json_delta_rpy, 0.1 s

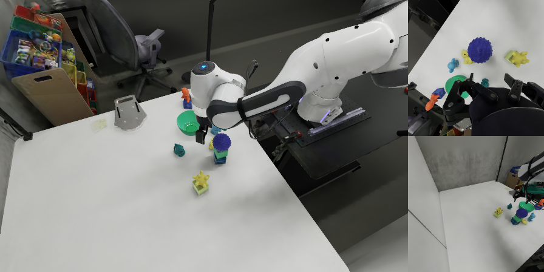R 556 -57 204, -4 0 -100, 72 70 -4, 88. Camera 774 399 894, -24 -54 -81, -91 41 0

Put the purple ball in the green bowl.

{"arm": {"position": {"x": -5.2, "y": 3.8, "z": -2.8}, "rotation": {"roll": -0.2, "pitch": -0.4, "yaw": 0.6}}}
